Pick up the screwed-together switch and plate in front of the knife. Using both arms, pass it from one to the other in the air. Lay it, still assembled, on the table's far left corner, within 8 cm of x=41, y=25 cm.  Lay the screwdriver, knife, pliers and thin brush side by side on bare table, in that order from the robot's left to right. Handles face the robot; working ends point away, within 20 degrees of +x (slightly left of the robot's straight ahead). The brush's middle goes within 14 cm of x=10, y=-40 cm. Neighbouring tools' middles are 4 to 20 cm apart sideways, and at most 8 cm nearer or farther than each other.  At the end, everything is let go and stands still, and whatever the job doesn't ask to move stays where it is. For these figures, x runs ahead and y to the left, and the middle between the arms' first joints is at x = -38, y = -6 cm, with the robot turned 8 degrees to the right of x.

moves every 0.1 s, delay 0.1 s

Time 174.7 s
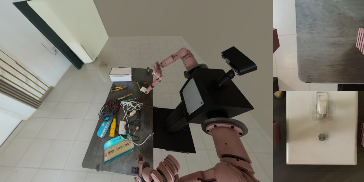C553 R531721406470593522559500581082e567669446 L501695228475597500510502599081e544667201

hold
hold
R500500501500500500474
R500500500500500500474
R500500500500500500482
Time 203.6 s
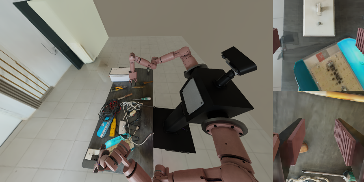C553 R487704417499598482600500496035e547646439 L433693244450586506511499599080e526649211

R457500491493543502500
R454499497494544502500
R452499501494544503500
R454499508495541505500e496492485
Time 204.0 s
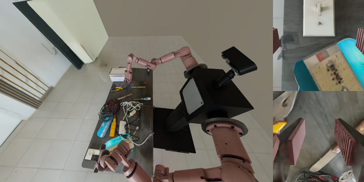C553 R466704416481596479573500432035e544642433 L433693244450586506511499599080e526649211

R456499513496539505500
R468501511497529504500
R478501510499520503500
R488506506499511501500
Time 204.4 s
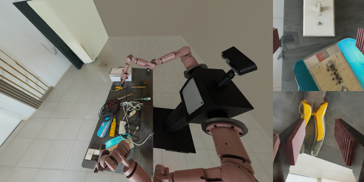C553 R451705422467594488534500406035e543638429 L433693244450586506511499599080e526649211

R497510501499503500500
R500506501
hold
hold
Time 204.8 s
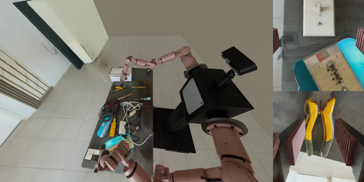C553 R450707422466593488531499405035e543637429 L433693244450586506511499599080e526649211

hold
R499503500500501501528
R500505500500501501528
R501509499500501500518
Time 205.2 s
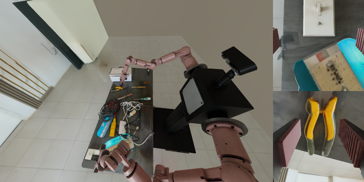C553 R450708422465593489530500405059e543638429 L433693244450586506511499599080e526649211

R500511499
R500515499500501500500
R500518500500502500500
R501518500
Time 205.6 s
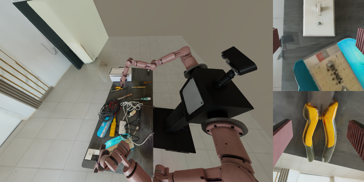C553 R449714422465593489528500404062e544640429 L433693244450586506511499599080e526649211

R501517499500501500500
R500514500
R500511500
R500505500e500499495
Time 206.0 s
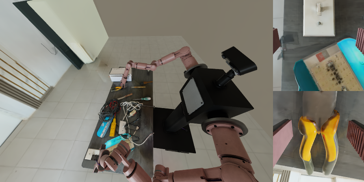C553 R450720421465593489527499404062e544642428 L433693244450586506511499599080e526649211

Re500499494
R500500498
hold
hold
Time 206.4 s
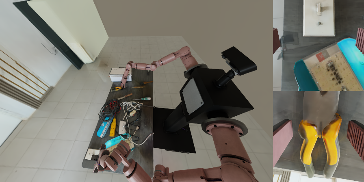C553 R450721421465593489527499404062e544641427 L433693244450586506511499599080e526649211

hold
R500499500500500500469
R500500500500500500469
R500500500500500500479
R501500500500500500482
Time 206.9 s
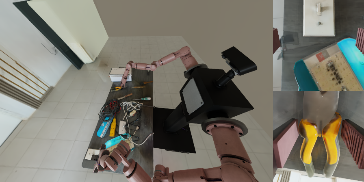C553 R449720422465593490527499404050e544641427 L433693244450586506511499599080e526649211

R500500500500500500482
R500500500500500500482
R500491499
R500482500
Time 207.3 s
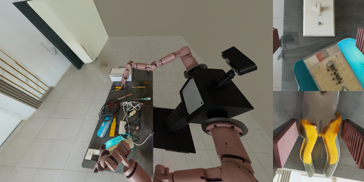C553 R450720422466593490527500404050e544641427 L433693244450586506511499599080e526649211

R499479501
R499479500
R499488500
R499497500
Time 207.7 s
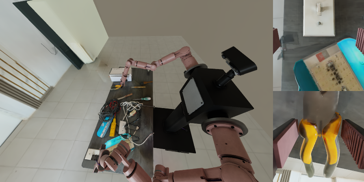C553 R450712422465593490527500404050e544640426 L433693244450586506511499599080e526649211

hold
hold
R503494495500495500490
R506489491500489500490
R513488482500477500490
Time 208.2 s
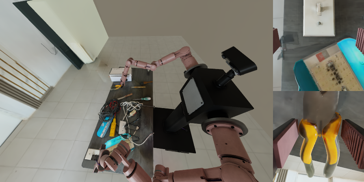C553 R451710420466593488533500406050e544640426 L433693244450586506511499599080e526649211

R521488474500467499490
R529493472501460499490
R535498471500455500490
R540500476500454500490
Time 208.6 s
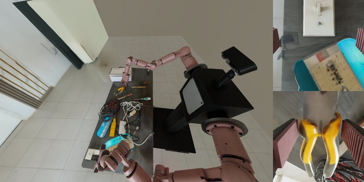C553 R464707406481594470584500446050e544640428 L433693244450586506511499599080e526649211

R542500481501454500490
R543500487501454500490
R543499491500454499490
R542500497500454499490
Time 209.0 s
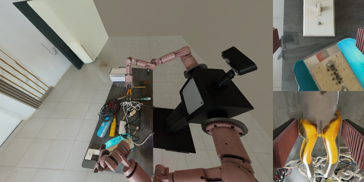C553 R484707400506594466598500517050e543638430 L433693244450586506511499599080e526649211

R541499501501454500490
R537499507501454500490
R534499510500454500490
R530499513500454500490
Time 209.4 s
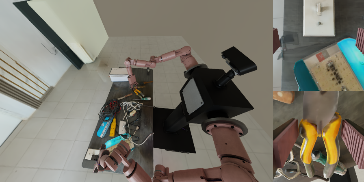C553 R501706403527594479561500579050e542634429 L433693244450586506511499599080e526649211

R525501516501454501490
R518505514501463501490
R512512512500471500490
R507521507500482500490
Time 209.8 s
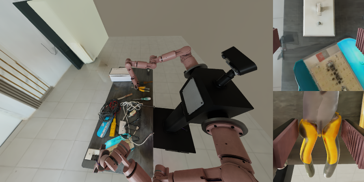C553 R509708409533594498505501600050e543636428 L433693244450586506511499599080e526649211

R503530503501493500490
R502524501
R502514500
R501508500
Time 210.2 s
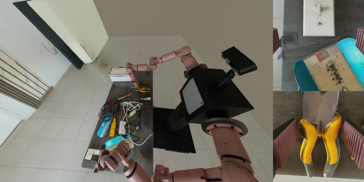C553 R510719410533594501498500600050e544638427 L433693244450586506511499599080e526649211

R500505500
R501503500
R500501500
hold
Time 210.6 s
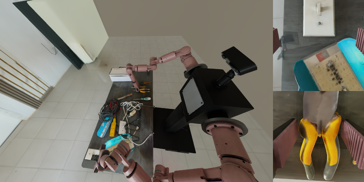C553 R511720410533594501498500600050e544639427 L433693244450586506511499599080e526649211

hold
hold
hold
R500500500500500500514
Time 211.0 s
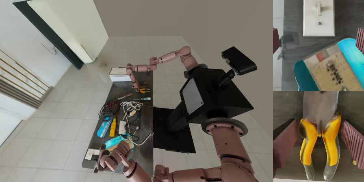C553 R511720410534594501498500600050e544639427 L433693244450586506511499599080e526649211

R500500500500500500513
R500500500500500500511
hold
hold
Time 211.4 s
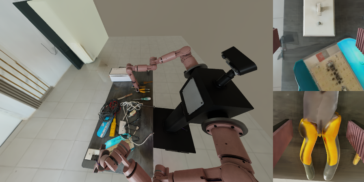C553 R511720410533594501498500600061e544638427 L433693244450586506511499599080e526649211

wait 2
R500493500
R500486500
R496475500500499502500
R493464499500498503500
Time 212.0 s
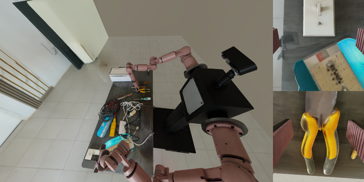C553 R510713410532595501497500600061e544638427 L433693244450586506511499599080e526649211

R479471495499494509500
R466480492499491515500
R454489484498488519500
R444497476496485523500
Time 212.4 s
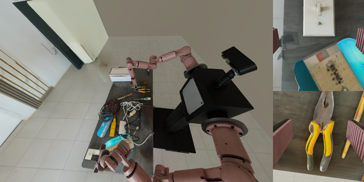C553 R499704407516599502487500599061e544637427 L433693244450586506511499599080e526649211

R447500471494485522500
R451501468494485521500
R464501473495489516500
R477502478496493510500
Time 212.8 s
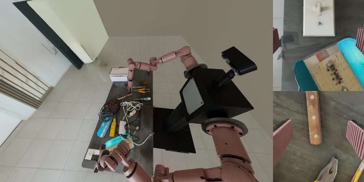C553 R474703393481598492463500593061e545640426 L433693244450586506511499599080e526649211

R488507488497496505500
R497511496
R500507499
hold
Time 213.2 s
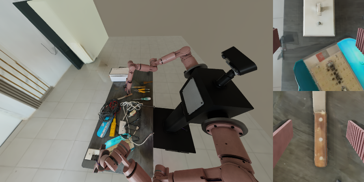C553 R471706389477597489460501592061e546643426 L433693244450586506511499599080e526649211

hold
hold
R500503501500500501476
R500505501500500501476
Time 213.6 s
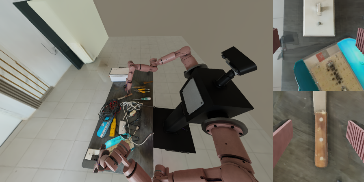C553 R471707389476596489459501591054e547643426 L433693244450586506511499599080e526649211

R500509500500500500484
R500511500
R500515501
R500519501
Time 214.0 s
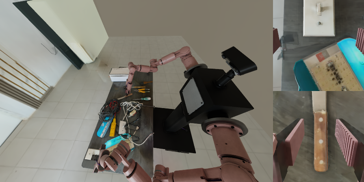C553 R470711389476596488460501592037e548646426 L433693244450586506511499599080e526649211

R501519500
R501518500
R500514500
R500510500
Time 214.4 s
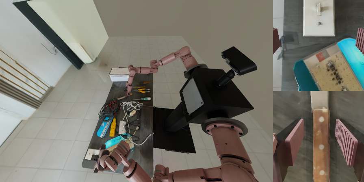C553 R470718389476596488460501592037e549648426 L433693244450586506511499599080e526649211

R501505500
hold
hold
hold
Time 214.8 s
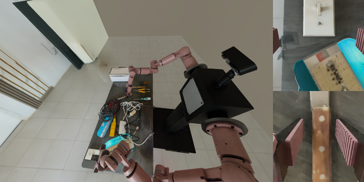C553 R471720389476596488460501591037e549648425 L433693244450586506511499599080e526649211

R500500500501500500470
R500500500501500500470
R500500500500500500482
R500500501500500500487
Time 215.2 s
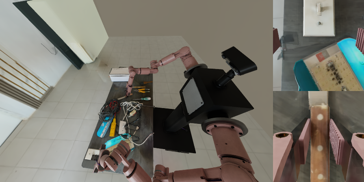C553 R471720390476597489459500591022e549648425 L433693244450586506511499599080e526649211

R500500500500500500487
R500500500500500500487
R500491500
R500482500
R499479500
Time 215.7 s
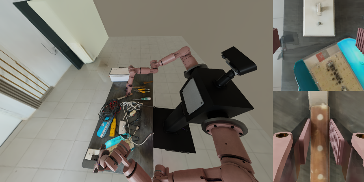C553 R471718390476597489459500591022e549648425 L433693244450586506511499599080e526649211

R499480500
R499489500
R499497500
hold
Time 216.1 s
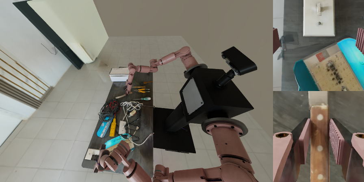C553 R471711390476596489459500591022e548646426 L433693244450586506511499599080e526649211

hold
R507495500500502500490
R514490501500503500490
R529490502500506501490
R543490503500510501490
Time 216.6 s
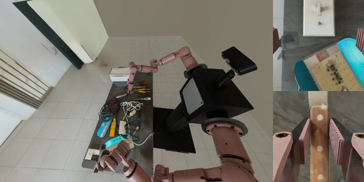C553 R478707390475596491465500594022e551651428 L433693244450586506511499599080e526649211

R554497505500511500490
R561500504500512500490
R562502504500513500490
R561501504500513501490
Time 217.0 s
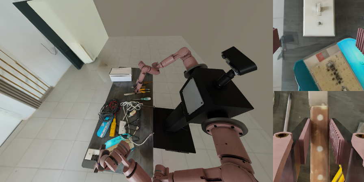C553 R500706392474596495482501598022e559662433 L433693244450586506511499599080e526649211

R549507503500510501490
R537514502499507500490e525522497
R522522501500504499490e524519499
R510529499
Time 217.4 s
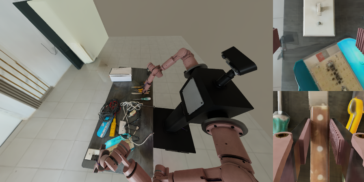C553 R520712393473596499497500600022e570673434 L433693244450586506511499599080e526649211

R505523500
R503515501
R501508501
R500505500
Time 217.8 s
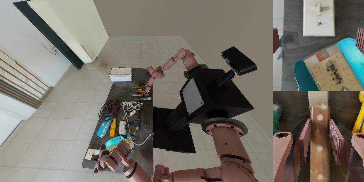C553 R521719393474596499497501600022e575676435 L433693244450586506511499599080e526649211

R500503500
hold
hold
hold
